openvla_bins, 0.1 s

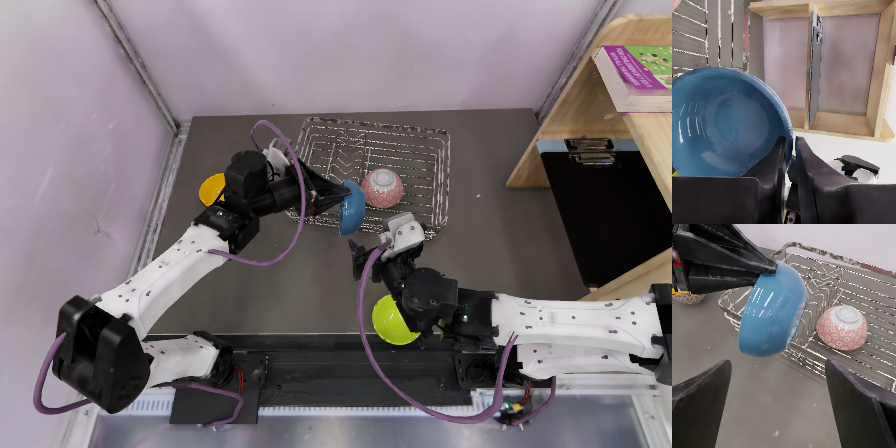R 66 20 677, -38 -76 52, 92 -36 15, 76. L 15 -65 708, 83 -33 44, 24 -49 -84, 6. Camera 854, -4 -49 -87

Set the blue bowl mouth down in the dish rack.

128 128 129 129 128 128 219 128 127 128 127 128 127 0
